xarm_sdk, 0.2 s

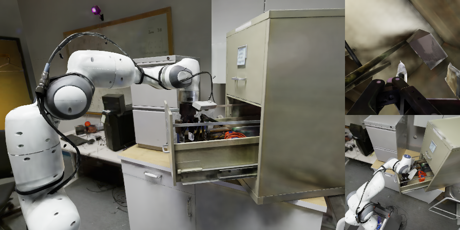R 503 -172 287, -14 2 -99, -98 13 14, 62. Camera -169 -558 590, 81 54 -23, 55 -83 -5
arm.set_servo_cartesian([502.6, -171.9, 287.0, 172.1, 0.1, -97.3])
arm.set_gripper_position(605)

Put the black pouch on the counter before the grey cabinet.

arm.set_servo_cartesian([501.4, -170.9, 273.7, 169.2, 0.0, -92.7])
arm.set_gripper_position(609)
